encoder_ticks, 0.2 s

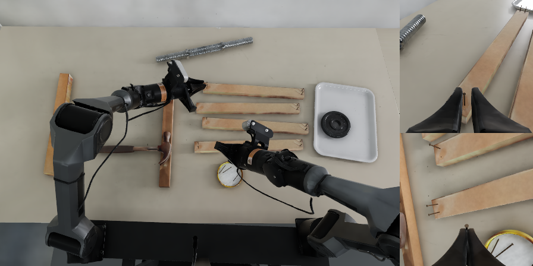R joints 46 82 -28 15 4 50, 220 -82 89, 39 41 -82, -22 -83 -52, 0. L joints -19 131 -73 66 -48 -35, 452 -7 66, 38 -83 -40, -91 -42 1, 9. Camera 1 4 851, 34 -1 -94, -2 -100 0
2567,2981,1732,2224,2099,2612,0,1836,3535,1218,2803,1505,1646,9

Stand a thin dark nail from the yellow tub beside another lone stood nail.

2569,2994,1752,2176,2013,2512,0,1836,3535,1218,2803,1505,1646,8
